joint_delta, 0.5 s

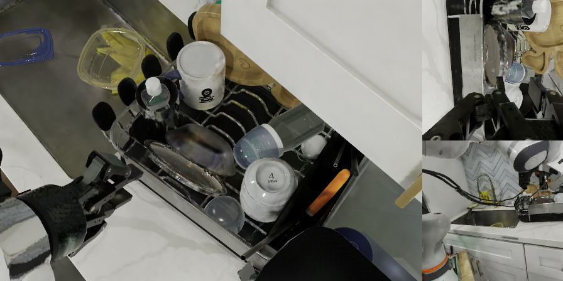R joints 69 -46 -77 -122 -3 137 29, 602 -91 239, 48 55 -68, 46 50 73, 35. Camera 692 -313 780, 3 46 -89, 100 -7 0

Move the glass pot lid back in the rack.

R437666518506711485362500
